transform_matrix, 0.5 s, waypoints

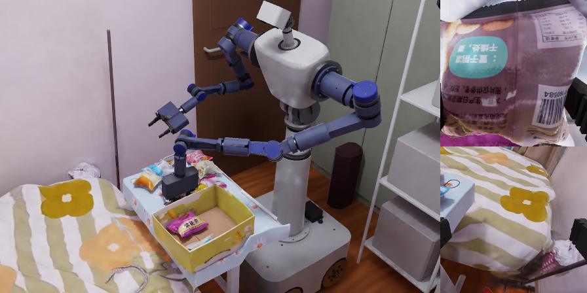R 444 -437 125, 93 -1 -37, 11 -96 28, 82. L 573 14 56, 1 -9 -100, -100 -1 0, 63. Camera 1245 1294 1315, -46 -68 -56, -83 56 0
right matrix: 0.358 0.105 0.928 0.444 0.296 -0.955 -0.006 -0.437 0.886 0.277 -0.373 0.125; gripper: 0.082
left matrix: 0.006 -1.000 0.005 0.573 -0.996 -0.007 -0.088 0.014 0.088 -0.005 -0.996 0.056; gripper: 0.063

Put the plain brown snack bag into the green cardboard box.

right matrix: 0.359 0.105 0.927 0.444 0.295 -0.956 -0.006 -0.437 0.885 0.276 -0.374 0.125
left matrix: 0.016 -1.000 0.005 0.574 -0.996 -0.017 -0.087 0.014 0.087 -0.004 -0.996 0.191; gripper: 0.060
